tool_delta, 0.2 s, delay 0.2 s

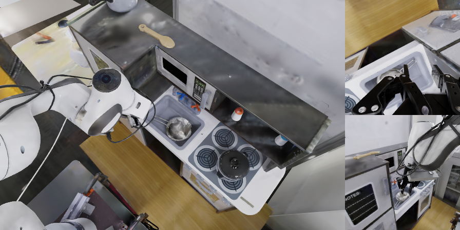R -156 771 390, 1 98 22, -36 -20 91, 45. Camera 952, 0 89 45, 100 0 0

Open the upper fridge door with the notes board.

R540535445501481461500
